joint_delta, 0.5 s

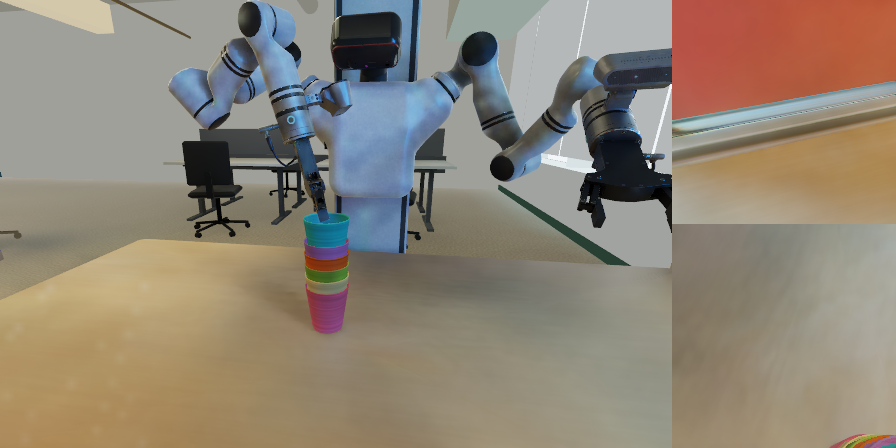R joints 56 93 -100 -103 -108 -107 135, 297 -69 199, 4 29 -96, 93 34 14, 3. L joints -12 -113 45 115 129 89 -150, 431 325 248, 81 -22 -55, -27 -96 -3, 64. Camera 835 38 341, -95 -15 -28, -15 99 0

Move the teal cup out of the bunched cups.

R573456562516576440541497
